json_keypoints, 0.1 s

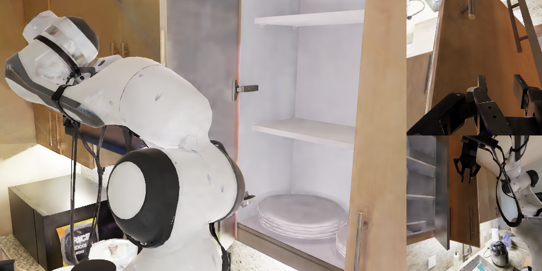R 268 243 337, 61 -22 -76, 37 93 2, 36. Camera -229 -546 545, 63 75 -21, 76 -65 0
{"arm": {"points": [195.0, 269.8, 428.4, 257.5, 217.3, 336.1, 278.0, 269.5, 337.3]}}

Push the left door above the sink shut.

{"arm": {"points": [190.4, 259.4, 426.7, 254.4, 206.3, 335.7, 273.6, 259.2, 335.7]}}
